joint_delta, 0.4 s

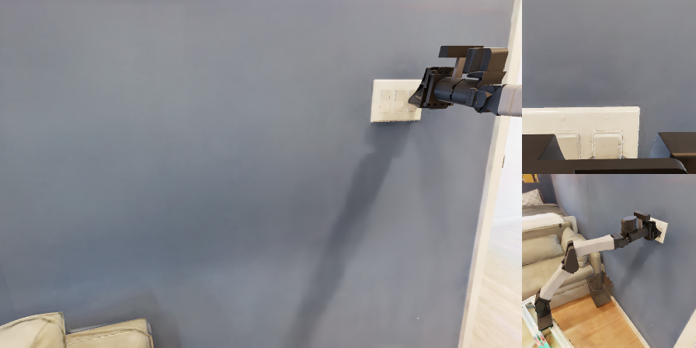R joints -10 134 138 6 -7 2, 684 -97 393, 98 -4 17, -4 -100 0, 27. Camera -17 517 403, 95 -21 -24, -23 -97 -3

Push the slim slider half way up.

R504503499516484357496
